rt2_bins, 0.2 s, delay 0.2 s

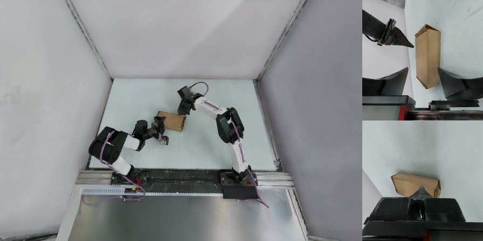R 405 27 75, 41 29 -87, -21 -90 -39, 0. L 321 125 69, 52 -78 -36, -45 11 -89, 88. Camera -179 2 985, 50 2 -87, 1 -100 -1

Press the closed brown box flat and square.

0 128 128 128 128 128 128 255 128 128 128 128 128 128 0
